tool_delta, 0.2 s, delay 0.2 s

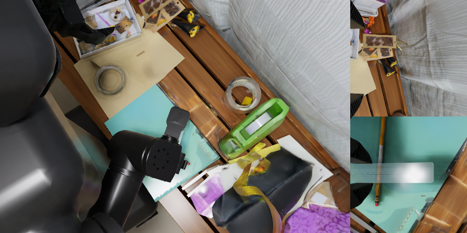R -18 1074 87, 2 100 6, 95 0 -32, 30. L -164 881 439, 72 59 36, 42 3 -90, 94. Camera 1119, 0 98 19, 100 0 0

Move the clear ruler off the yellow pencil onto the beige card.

R557506505500500500489
